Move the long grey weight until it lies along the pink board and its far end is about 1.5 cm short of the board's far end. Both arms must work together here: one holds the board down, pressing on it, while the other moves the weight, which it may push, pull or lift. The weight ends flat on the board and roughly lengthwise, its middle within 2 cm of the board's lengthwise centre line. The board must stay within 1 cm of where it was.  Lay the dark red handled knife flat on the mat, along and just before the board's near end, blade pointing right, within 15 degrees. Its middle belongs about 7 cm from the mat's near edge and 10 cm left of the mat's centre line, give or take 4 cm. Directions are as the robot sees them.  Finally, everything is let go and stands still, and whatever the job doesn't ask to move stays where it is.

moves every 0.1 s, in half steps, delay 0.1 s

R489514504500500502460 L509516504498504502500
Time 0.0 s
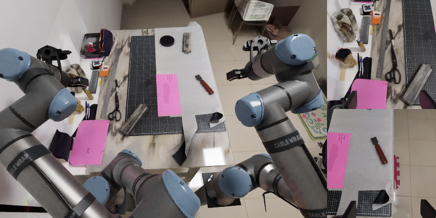C559 R577646379498588547600498509087 L408644367496588548600500508088

R478530507499500504460 L517532508494506501500
R454562515498500508460 L535566516489514504500
R434590522497500512490 L553596522483520504500
R412620530497500516460 L571630530478528506500
R394644536496500518460 L585654535474534507500
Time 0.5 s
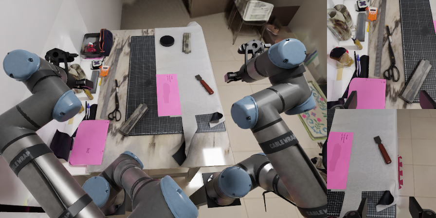C559 R573652381495588547600500509054 L412650368498590544600501503088

R383658538496500520460 L594672539470538508500
R377668541496500520460 L600682540468540507500
R373672540495500521460 L604686541468540507500
R373674540495500521473 L604688541468540507500
R371676539493500521487 L606688541468540507500
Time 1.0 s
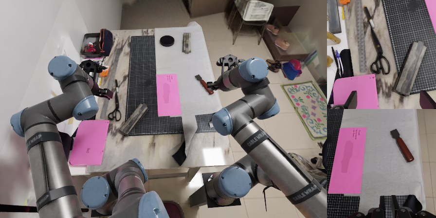C559 R555675387487588545599510509010 L425675374502595530599503484088

R373676540493500521492 L606690541467540509500
R373676540493502521500 L606690539467542509500
R373676538495502521500 L604690539467542509500
R373676538495502521500 L599678536470540508500
R373676538495500521500 L591666534472536508500
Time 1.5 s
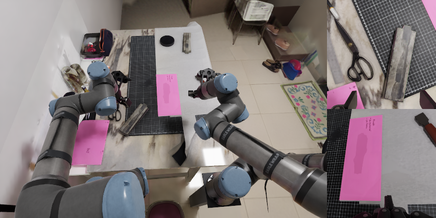C559 R534704395476587542597523508000 L442706382502599511592503461088

R380664535496500520500 L574636528476530505500
R388654533496500520500 L558608523481524504500
R411626526497500516500 L539570517487516503500
R428602519497500514500 L525544509493510503500
R452568512498500508500 L513522505496506501500
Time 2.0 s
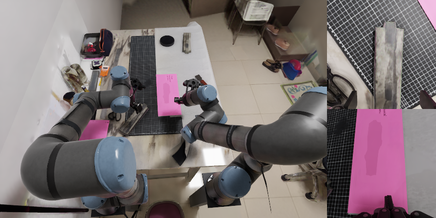C559 R519725400468586541595531507000 L451723385501600501586500449088

R470542506 L507510504
R483522502 L503504503
R491510502
R496504501
hold
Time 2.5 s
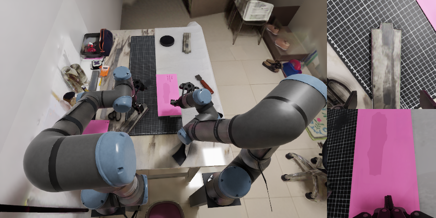C559 R514732401466585540594534507000 L453725385500600500585499447088

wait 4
R500518498 L498516498
R500534498 L498532498
R501560496 L497566495
R501580494 L497596493
R501576494 L497610495
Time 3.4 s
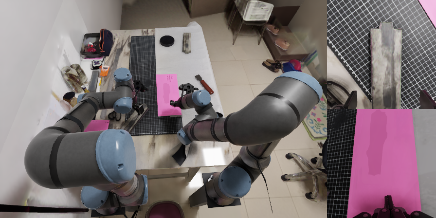C559 R514735401466585540594534507000 L453728385500600500585500447088

R503566497 L499614496
R503550497 L498594498
R503538497 L498574498
R503524497 L498552498
R502516498 L498538498
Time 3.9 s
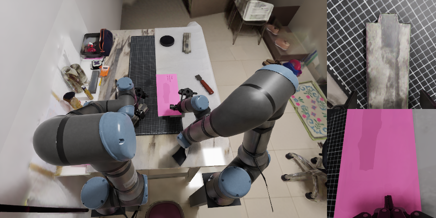C559 R513744400466585540594534507000 L453743385500600500585499447088

R502508498 L498524498500500500460
R504508499 L498512498500500500460
R505506497 L498502500500500500460
R505506497 L500496500
R505506497 L500492500500500500460
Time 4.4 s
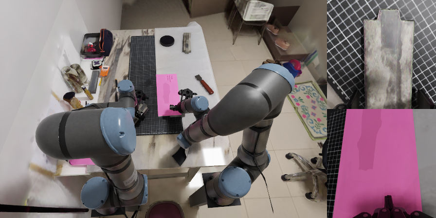C559 R513745401466585541594535507000 L453746385500600500585500447074

R505506497 L500488500500500500460
R505506497 L502472502502500500460
R505506497 L501456506502500500460
R505504497 L514452521502494500490
R505504497 L527452535502490500490
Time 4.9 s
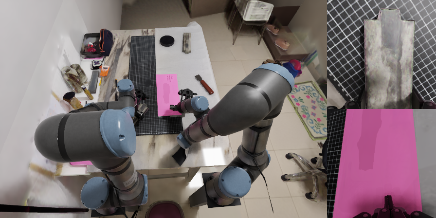C559 R513745401466585541594535507000 L453743384500600499585499447065

R505504497 L551464564502480500490
R505504497 L575474590502474500490
R505504497 L598486615502466500490
R505504497 L616492636502460500490
R505504497 L628496647502458500490
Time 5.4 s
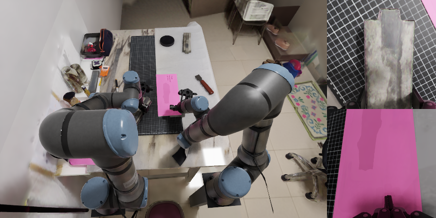C559 R513745401466585541594535507000 L462739396500600499591500458065

R505504497 L634496654502456500490
R505504497 L640498657500454500490
R505504497 L641498660500454500490
R505504497 L641498660500452500490
R505504497 L641498660502452500490
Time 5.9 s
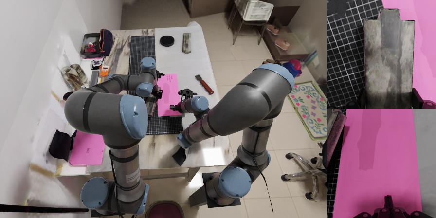C559 R513745401466585541594535507000 L482739419500600499598500481065

R505504497 L630498647502456500490
R505504497 L620498635502460500490
R505504497 L595496607502468500490
R505504497 L574496584502476498490
R505504497 L549496556500484498490
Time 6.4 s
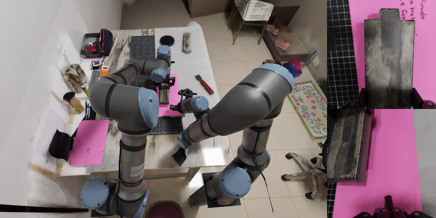C559 R513745401466585541594535507000 L499740438500600499600500500065

R505504497 L529496535500490498490
R505504497 L518496520
R505504497 L510496512
R505504497 L507496508
R505504497 L503496505
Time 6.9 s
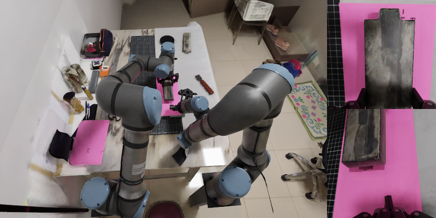C559 R513745401466585541594535507000 L503740443500600499600500506065

R505504497 L503496503
R505504497 L502496502
R505504497
R505504497
R505504497
R505504497
R505504497
R505504497 L500510500
R505504497 L498522498
R505504497 L498530498
R505504497 L499536496
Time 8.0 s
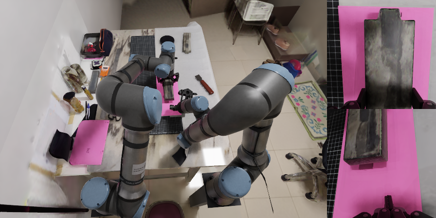C559 R513745401466585541594535507000 L504740444501600500600499506065

R505504497 L499534496
R505504497 L498530498
R505504497 L498522498500500502524
R505504497 L498516498500500502524
R505504497 L498512498500500502524
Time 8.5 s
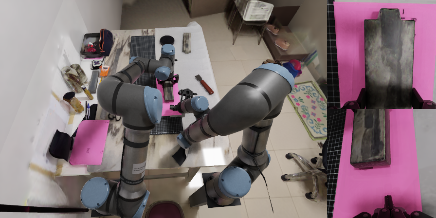C559 R513745401466585541594535507000 L504744444500600500600500506065

R505504497 L500510498500500500524
R505504497 L501488496500500500524
R505504497 L499470496498500500510
R509486498497496497500 L492430492
R515468497493494492500 L485394493
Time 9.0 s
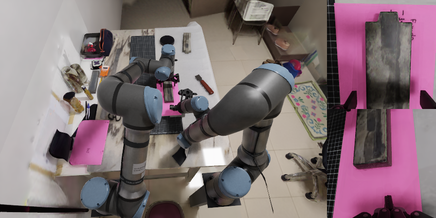C559 R513745401466585541594535507000 L504743444500600501600500506088

R533436507489486485500 L455374490
R549408519486480481500 L423366485
R580406544483474476514 L382378478
R606412566480470471512 L349392471
R634434591478466469523 L324406464
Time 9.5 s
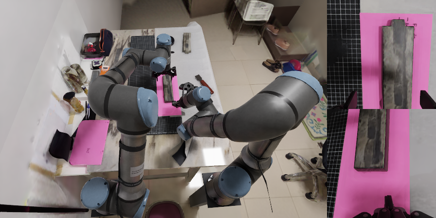C559 R519736403470589533595527513000 L496725442500600500600500506088

R652450609476466468523 L308414460
R666464622476464468526 L314422462
R674474630474464468522 L322430463
R678480633475464466527 L353444468
R679482635475464466523 L381456474
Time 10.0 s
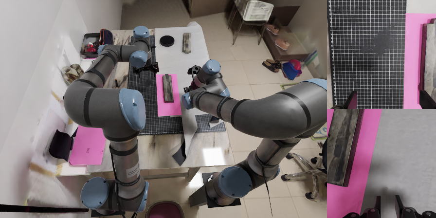C559 R543729422482597516595512529031 L467711437500600500600500506088

R671484627476466468524 L420472481
R660486619478468471520 L450484487
R633490596481474475516 L473492492
R608492577484478480512 L487498495
R573496551489486485506 L495500497
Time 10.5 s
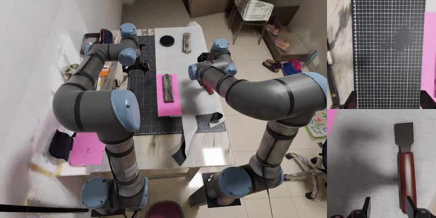C559 R565726440496600503590502544055 L457707435500600500600500506088

R547498529494490490500
R528500514497496495500
R515500505 L504502499
R510500502 L504502501
R506500501 L504502501
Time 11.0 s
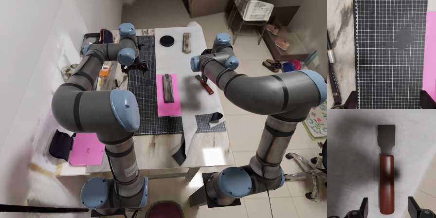C559 R571726443500600500588500547058 L456707435500600500600500506088

R504500499 L504502501
hold
hold
hold
hold
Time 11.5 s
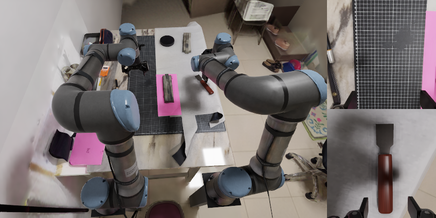C559 R571726443500600500588500547058 L457707435500600500600500506088

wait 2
R497520503
R494538509
R491572512
R488604516
R489604512
R492596508
R495574505
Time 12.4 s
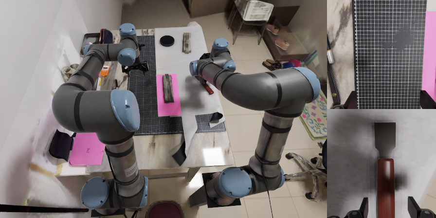C559 R571736445500600500588500547058 L457707435500600500600500506088

R495556503
R498536502498498500460
R498522502498498500460
R498512502500498500460
R498508502
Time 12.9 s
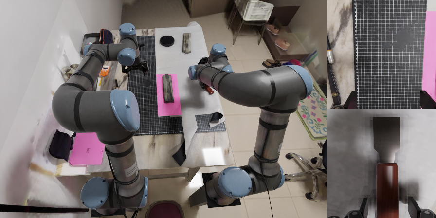C559 R570744445500600500588500547052 L457707435500600500600500506088

R498504502500500500460
R498502502500500500468
R498484500500500500470
R498466500500500500470
R491440494500500500470
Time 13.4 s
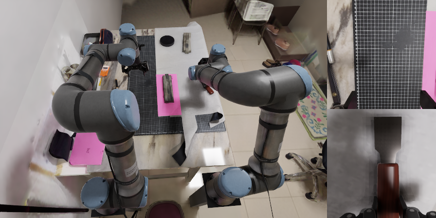C559 R570745445500600500588500547031 L457707435500600500600500506088

R486416491
R465418474500520500490
R446430457500538500490
R413452430500562500490
R387474406500580500490
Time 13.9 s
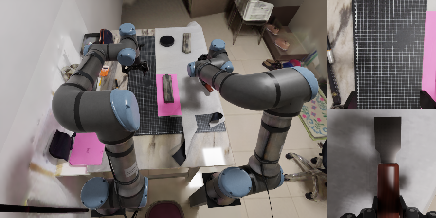C559 R566735443500600500591500542031 L457707435500600500600500506088

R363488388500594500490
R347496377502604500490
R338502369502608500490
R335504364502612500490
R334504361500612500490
